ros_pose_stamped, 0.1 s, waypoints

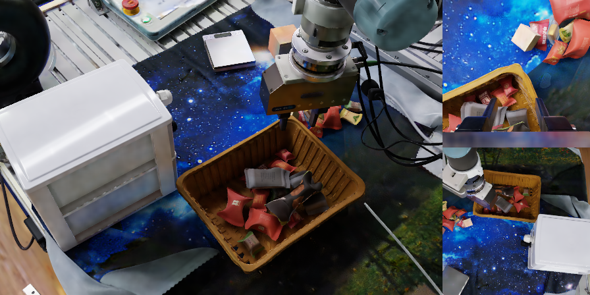R 437 -54 97, 1 2 -100, -51 -86 -2, 49. Camera 123 411 724, 46 -40 -79, -65 -76 1
pose: {position: {x: 0.4371, y: -0.0536, z: 0.0970}, orientation: {x: -0.964, y: 0.264, z: -0.005, w: 0.010}}
gripper: {position: 0.0487}

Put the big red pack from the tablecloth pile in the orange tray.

pose: {position: {x: 0.4424, y: -0.1540, z: 0.0973}, orientation: {x: -0.943, y: 0.331, z: -0.012, w: 0.027}}
gripper: {position: 0.0494}
